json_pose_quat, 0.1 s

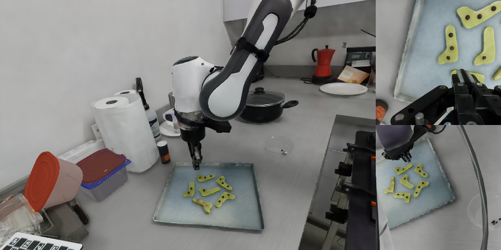R 585 218 77, 2 1 -100, -73 68 -1, 6. Camera 251 594 488, 60 -66 -45, -77 -62 -13
{"arm": {"position": [0.585, 0.218, 0.077], "rotation": [0.012, -0.400, 0.916, -0.001], "gripper": 0.006}}

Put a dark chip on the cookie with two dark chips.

{"arm": {"position": [0.602, 0.244, 0.061], "rotation": [-0.003, -0.371, 0.929, 0.003], "gripper": 0.000}}
